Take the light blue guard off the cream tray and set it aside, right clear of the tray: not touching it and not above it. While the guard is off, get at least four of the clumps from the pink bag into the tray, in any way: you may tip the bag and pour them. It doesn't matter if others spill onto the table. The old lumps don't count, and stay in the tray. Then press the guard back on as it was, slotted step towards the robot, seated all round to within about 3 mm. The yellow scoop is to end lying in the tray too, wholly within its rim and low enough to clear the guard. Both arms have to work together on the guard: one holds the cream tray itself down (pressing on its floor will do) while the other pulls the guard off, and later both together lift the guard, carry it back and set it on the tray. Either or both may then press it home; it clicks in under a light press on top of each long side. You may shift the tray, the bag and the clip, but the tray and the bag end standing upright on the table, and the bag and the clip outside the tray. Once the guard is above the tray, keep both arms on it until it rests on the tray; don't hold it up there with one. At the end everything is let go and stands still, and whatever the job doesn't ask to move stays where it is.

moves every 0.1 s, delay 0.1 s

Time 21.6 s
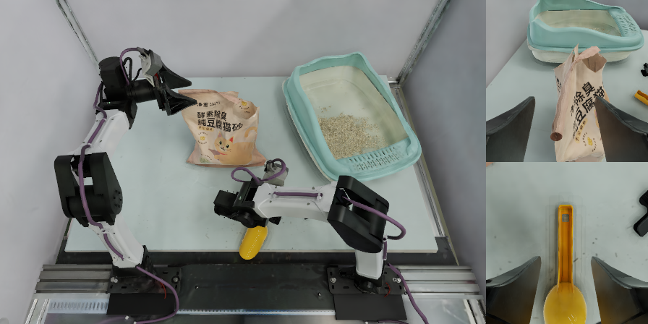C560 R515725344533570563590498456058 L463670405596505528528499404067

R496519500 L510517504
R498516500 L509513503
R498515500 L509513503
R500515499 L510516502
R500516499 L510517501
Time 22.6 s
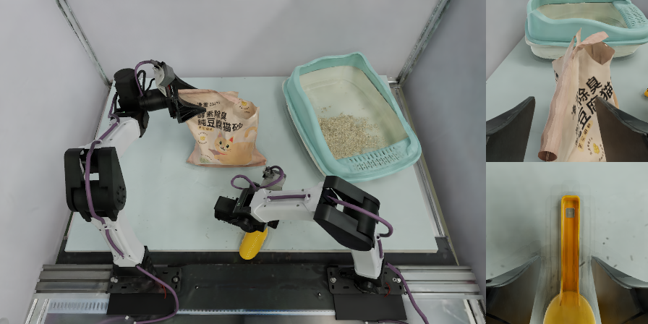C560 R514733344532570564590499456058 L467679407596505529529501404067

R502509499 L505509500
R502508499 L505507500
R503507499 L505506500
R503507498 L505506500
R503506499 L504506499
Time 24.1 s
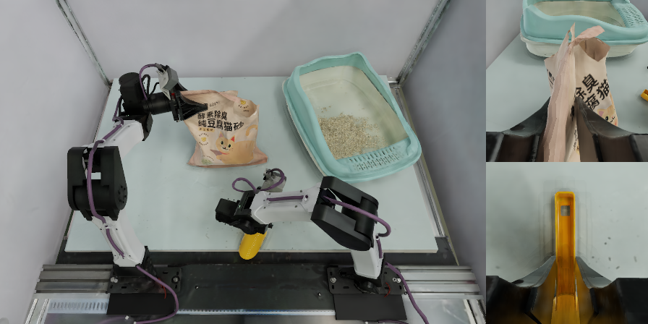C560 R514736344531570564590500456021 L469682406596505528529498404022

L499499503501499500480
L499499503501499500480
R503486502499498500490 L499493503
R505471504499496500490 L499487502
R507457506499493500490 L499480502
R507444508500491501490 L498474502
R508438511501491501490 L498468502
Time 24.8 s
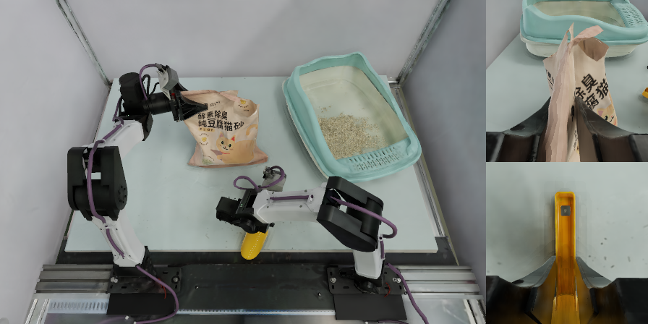C560 R514731344529571564592499460021 L469682406596506528529498404022

R507449510500493500490 L498466502
R507451510500492499490 L493462501504497500490
R507450509500492499490 L488457499506496500490
R509444510500491500490 L484453497507495500490
R506448509501492501490 L484452496508495499490
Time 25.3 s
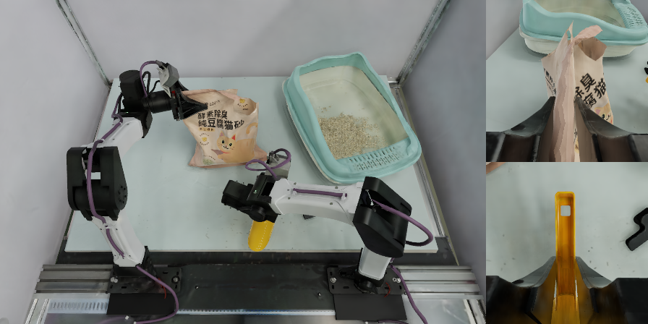C560 R517716347523571566595498468021 L469682406595508530530493405021

R509448513501492502490 L477452495508493499490
R513451516501491500490 L472452494510492499490
R517450519501490500490 L468451491511491499490
R513454517502491501490 L473451489511493499490
R515458521502490502490 L474451488512494499490
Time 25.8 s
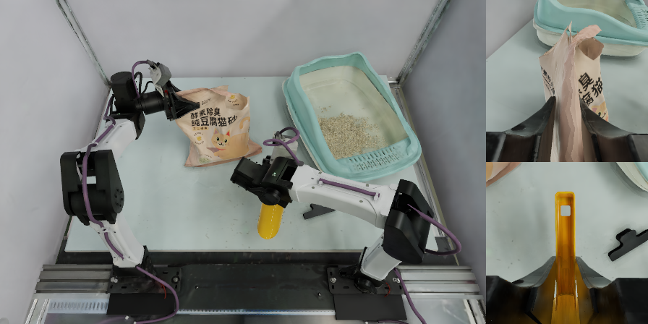C560 R521702352518571568597498476021 L461682407591510540540490409021

R518464526502489502490 L476451487512495500490
R523466533502488502490 L475451485513495500490
R516469530504489504490 L478451485513496500490
R514475531505488504490 L477451485514496500490
R514482533505488504490 L478451485514496500490
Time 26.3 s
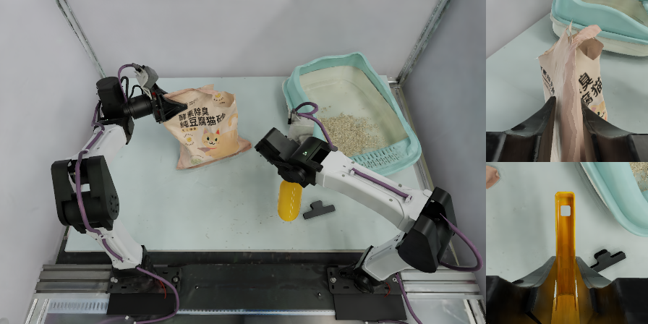C560 R531693360514572568599496484021 L452682406586512549550489414021

R519487539505488504490 L476451485514496500490
R516487535505490504490 L480451486514497500490
R514485536507489505490 L478451487514496501490
R512484537508487505490 L478451486515496501490
R516484541508487505490 L477451485515495501490
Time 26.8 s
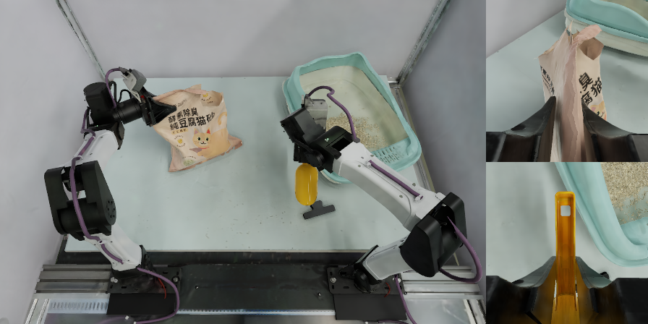C560 R541693371509574567600495492021 L444682405582512556558488419021

R514483537508489505490 L480451486515497501490
R513482539509488505490 L479450487515497502490
R512483540509487505490 L479450488515497502490
R516485545509487505490 L477450486515496502490
R514486541509489504490 L481450486515497502490
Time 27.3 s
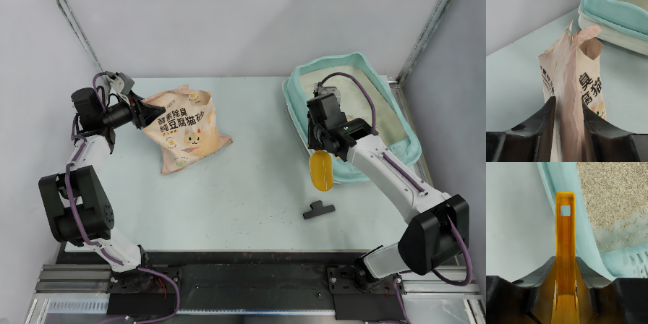C560 R550693381502574568600498500021 L436682404576513564565488425021

R512484543509488503490 L481450486515496503490
R511480546511487504490 L481450487516496503490
R516476552512487504490 L479450486516496503490
R515474548513490504490 L482450487516497503490
R515473548513489503490 L480450488516496504490
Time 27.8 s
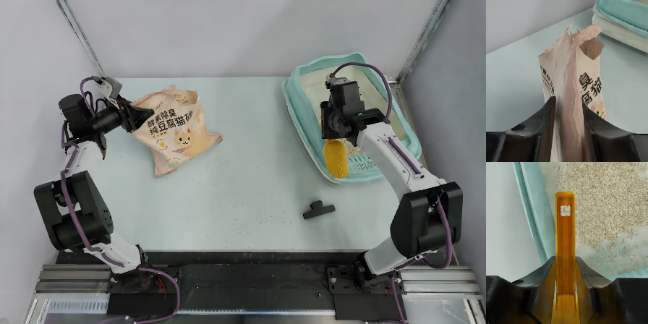C560 R560697392496575566600499507021 L427682402569513571572487432021

R514472549514488503490 L481450489516496504490
R518472553514487503490 L479450488516496504490
R517473548514489503490 L482450488516497504490
R519474547513489502490 L481449489516496505490
R517473547513488502490 L480449488515496505490
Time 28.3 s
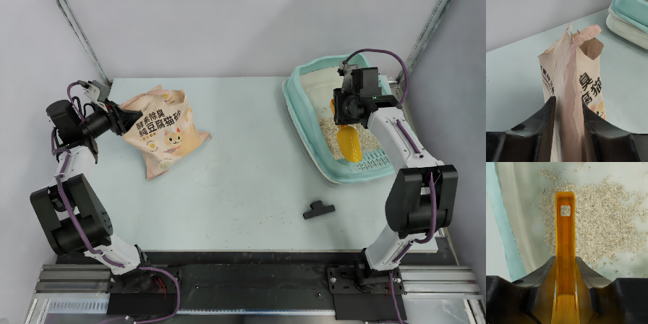C560 R570697404490574566599501514021 L419682400563513577578487439021

R521471552514487502490 L479449488515495505490
R519474544512489502490 L482449488515497505490
R519481541511489501490 L482449488515497506490
R517486541510489501490 L483449488515497506490
R519488545509488501490 L481450487515496506490
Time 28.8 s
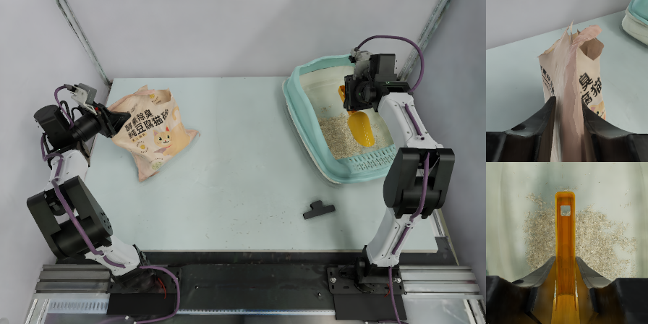C560 R578696417484571568598502522021 L410682399555514582583487446021

R517488538509490501490 L485449488515497506490
R515497534508491501490 L483449488515496507490
R511504530507492501490 L482449489515496507490
R509508536507491500490 L480449489515495507490
R507504533508493500490 L483449489515496507490
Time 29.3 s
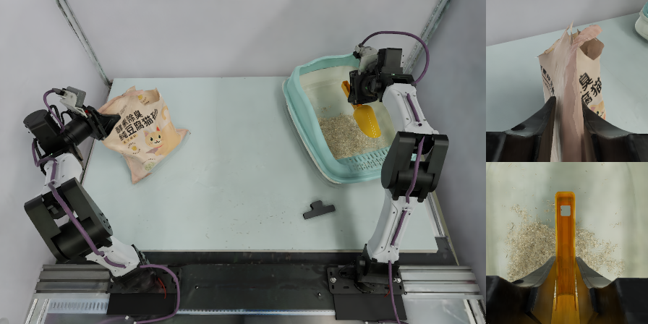C560 R585704429478572566596503529021 L401682397547514587588487455021

R506508531508494500490 L483452490515496508490
R504510528508495500490 L485454490515497508490
R503511532509496500490 L484456490515497508490
R503506532510496500490 L485457491515497508490
R502509533510497500490 L489462493515498508490
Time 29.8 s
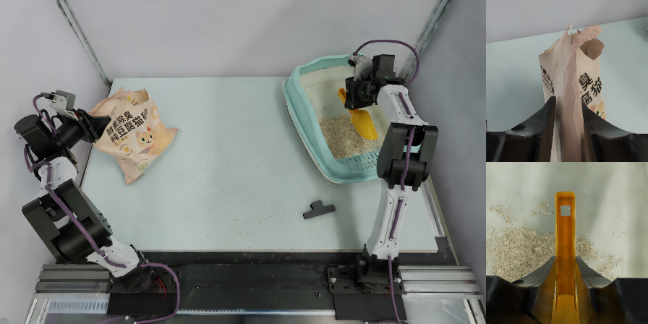C560 R586718433477576561595504531021 L395682396541514590591487460021

R502507533511497499490 L493467494514499509490
R502504536512497499490 L496471495514500509490
R502503534512497499490 L496474495513501509490
R503494531512497499490 L496475495512501508490
R503490527512497499490 L496478495510501508490
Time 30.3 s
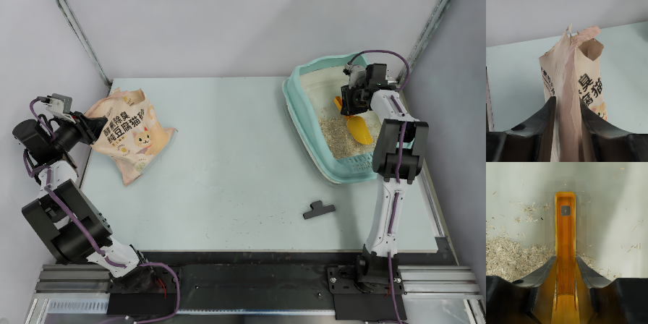C560 R586731437477578559595505531021 L394682395539511591592489462020

R503486526513498499490 L496482496510501508490
R502486526513498499490 L496484496509501507490
R502488524513498499490 L496486496509500507490
R502491521511498499490 L496487496508500507490
R502494519510498499490 L496489496507500506490
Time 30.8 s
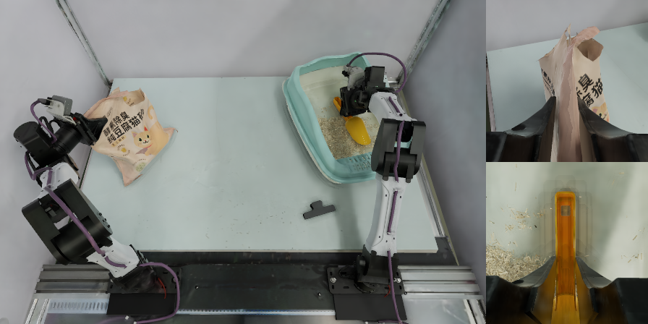C560 R587734439477576560595504531021 L394682395539508592592492462020

R501496517509498500490 L496491496506501506490
R501498516509498500490 L496493496506501506490
R501497515508498500490 L496493496505501505490
R501497513507498500490 L496493497505501505490
R501497511506498500490 L496493497504500505490
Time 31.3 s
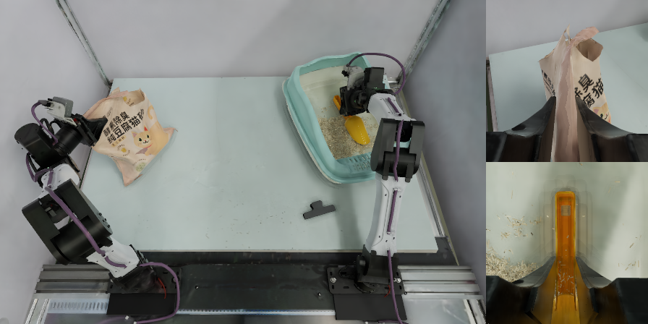C560 R587734441477574563595503531021 L394682395539507592592494461020

R501497510506498500490 L496493497504500505490
R500496510506498500490 L496493497504500505490
R500496509505498500490 L496493497504501505490
R499497507504498500490 L496493497504501505490
R499497504503498500490 L496493497504500504490
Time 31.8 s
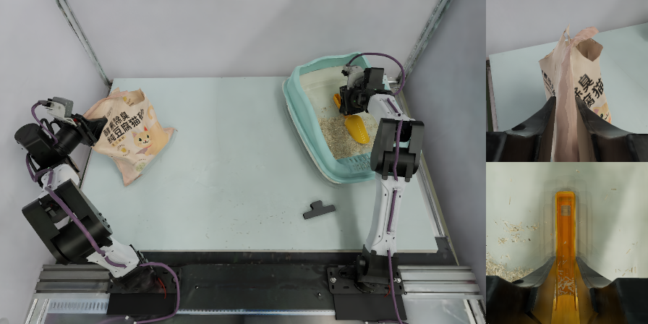C560 R587735443477572565595501532021 L393682395539507592592494461020

R499497503 L497493498504500504490
R499497501 L498494499503500503490
R499497501 L499494500503500503490
R499497500 L500494500502500502490
R500497500 L500494500
